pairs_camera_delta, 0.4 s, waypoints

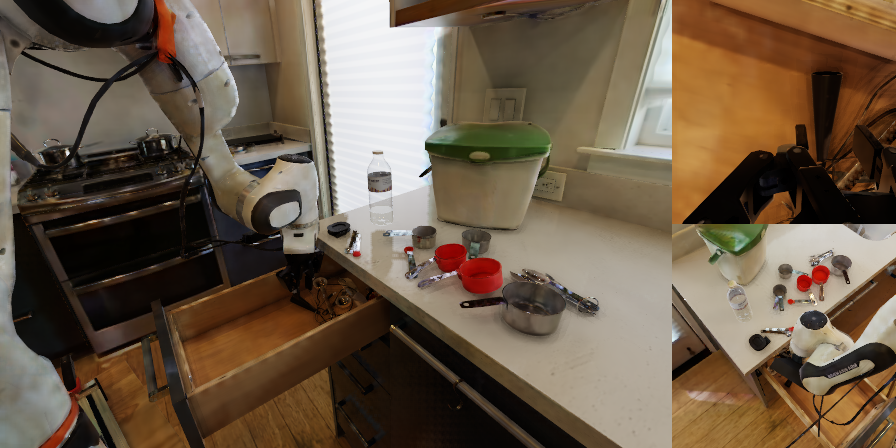R -84 164 822, -2 85 52, 65 -38 66, 40. Camera 386, -8 -91 -41

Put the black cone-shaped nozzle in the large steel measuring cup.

position x=+2 y=+39 z=+26 rotation rx=+0.4 ry=+0.1 rz=+0.0 grip=+1
